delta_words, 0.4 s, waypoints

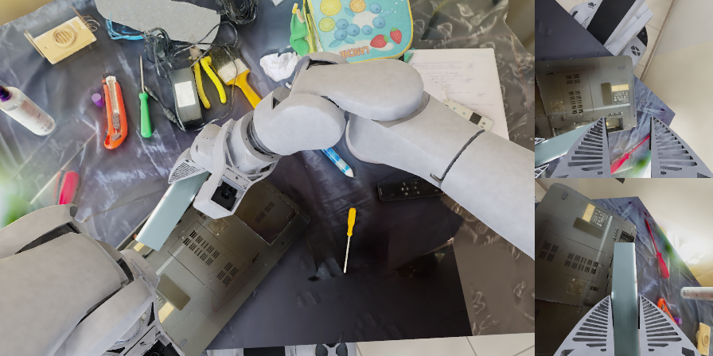R -109 639 173, -52 85 -3, -79 -47 39, 43. L -173 569 -20, -20 98 -6, -69 -18 -70, 70. Camera 781, 4 96 28, 100 -4 0

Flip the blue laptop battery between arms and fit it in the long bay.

R left 35 down 35 near 20 tipnear 11 cw 6 tipright 1 close 13 L left 20 near 6 tipaway 7 ccw 2 tipleft 4 open 2
